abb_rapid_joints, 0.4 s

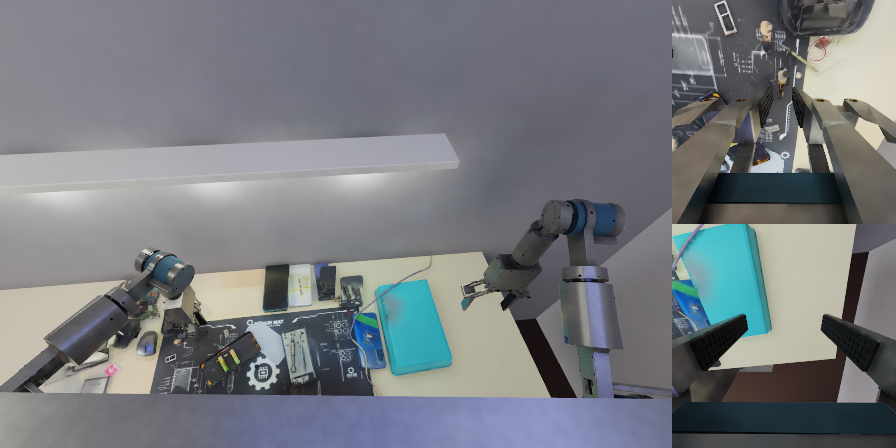R joints 124 -77 -88 -80 9 114 -6, 414 -387 192, -1 -1 -100, 1 -100 1, 92. L joints -100 -80 119 -76 -14 81 -125, 417 384 26, -1 0 -100, 98 17 -1, 26. Torso joints 223. Base. Camera 55 0 958, 64 -1 -77, 1 -100 2
T_ROB_R: MoveAbsJ [123.9,-77.1,-87.8,-79.5,9.5,114.4,-5.7], vmax, fine, tool0;
T_ROB_R: g_MoveTo 92.2;
T_ROB_L: MoveAbsJ [-100.2,-80.3,119.2,-75.7,-13.7,80.7,-125.5], vmax, fine, tool0;
T_ROB_L: g_MoveTo 26.0;
Set_torso [222.7];
Set_base [0.0,0.0,0.0];

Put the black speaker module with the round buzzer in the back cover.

T_ROB_L: MoveAbsJ [-100.1,-80.2,119.2,-74.9,-13.7,79.8,-125.2], vmax, fine, tool0;
T_ROB_L: g_MoveTo 28.3;
